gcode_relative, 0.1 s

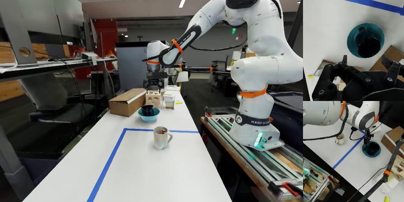R 439 -372 226, 1 -15 -99, 100 4 0, 88. Camera 498 482 496, -5 -93 -36, -100 6 -1

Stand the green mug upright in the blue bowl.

G91 G1 X0.3 Y-0.2 Z0.0 A0.0 B0.0 C0.0 S88.6
